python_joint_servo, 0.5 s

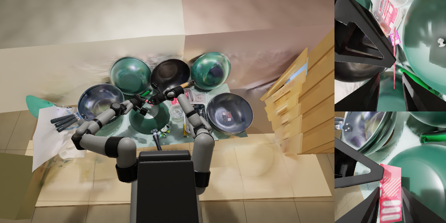R joints -27 7 -25 -88 34 70 -34, 501 91 184, 4 80 -59, 64 -47 -60, 30. L joints -44 57 -61 -96 -34 -17 -8, 505 127 193, 54 -62 -57, -39 42 -82, 32. Camera -157 -1 1313, 46 -2 -89, -2 -100 1
right.servo_j([-0.463, 0.125, -0.429, -1.531, 0.587, 1.217, -0.591])
right.gripper.move(0.030)
left.servo_j([-0.767, 0.998, -1.068, -1.677, -0.601, -0.302, -0.142])
left.gripper.move(0.032)

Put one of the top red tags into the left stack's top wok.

right.servo_j([-0.465, 0.128, -0.431, -1.530, 0.586, 1.213, -0.588])
right.gripper.move(0.026)
left.servo_j([-0.760, 0.964, -1.062, -1.654, -0.612, -0.277, -0.156])
